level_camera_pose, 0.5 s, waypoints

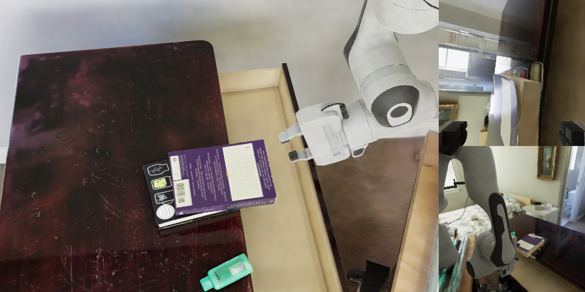R 142 892 644, -92 35 -16, 32 93 17, 78. Camera 978, 0 81 59, 100 0 0
R535723411408535484532593517078

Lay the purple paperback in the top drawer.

R533720405407533485533594505078
